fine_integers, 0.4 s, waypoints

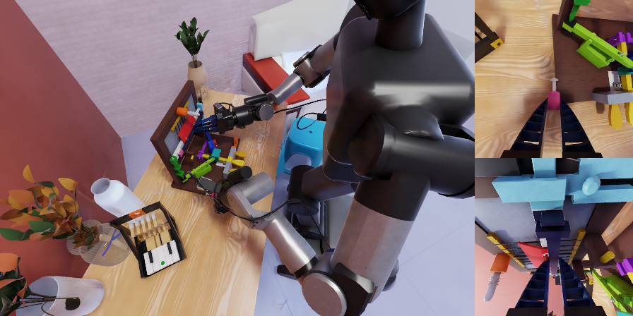R 510 -42 200, 86 51 -2, -3 1 -100, 15. L 371 175 73, 48 -22 -85, -8 -97 21, 19. Camera 220 458 796, 13 -55 -83, -97 -22 -1
50993,-4248,20015,-14207,8292,-7830,1500,37139,17499,7336,28232,-382,7374,1930

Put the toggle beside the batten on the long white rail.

50987,-4249,20020,-14199,8304,-7818,0,44696,9471,18781,29111,-348,11046,0
